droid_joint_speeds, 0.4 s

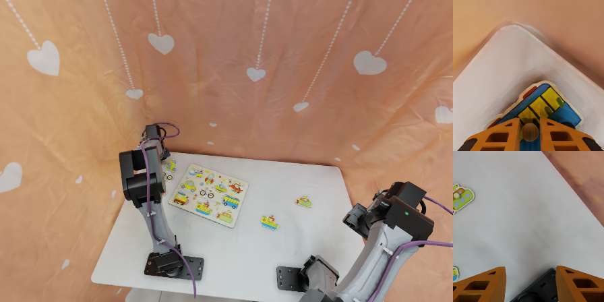R joints -40 52 64 -81 0 0, 128 -338 211, 27 -23 -93, -65 -76 0, 34. L joints 21 116 77 -21 -9 -16, 440 422 37, 40 32 -86, 63 -78 0, 11. Camera -109 62 811, 63 3 -78, 9 -100 3

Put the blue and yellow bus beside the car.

[0.00, 0.00, 0.00, 0.00, 0.00, 0.00, 0.64, 0.00, 0.07, -0.07, 0.14, 0.00, 0.00, 1.00]
